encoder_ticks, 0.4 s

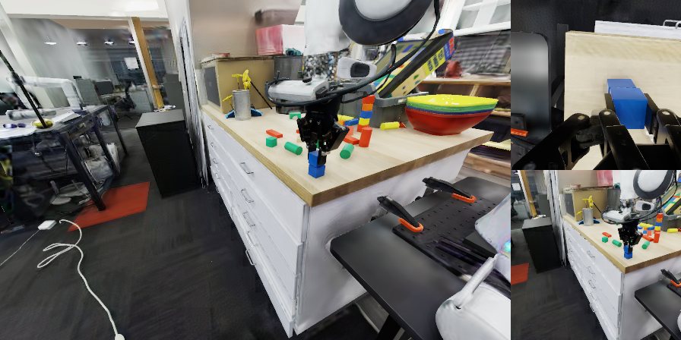R joints 19 -11 18 -157 6 146 118, 314 233 51, -1 0 -100, 100 5 -1, 30. Camera -9 534 249, 81 -34 -47, -41 -91 -6
2265,1927,2256,264,2113,3712,3392,30

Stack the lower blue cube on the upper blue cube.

2263,1925,2259,260,2103,3719,3402,57
